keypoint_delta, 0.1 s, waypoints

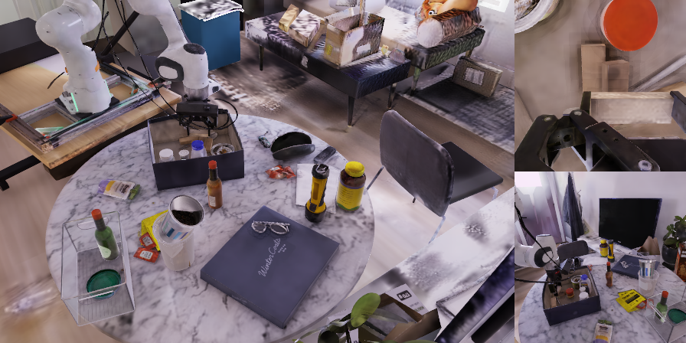R -216 912 1283, -4 100 1, -100 -4 3, 75. Camera 972, 0 65 76, 100 0 0

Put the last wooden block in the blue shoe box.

R513512491468497501548504495
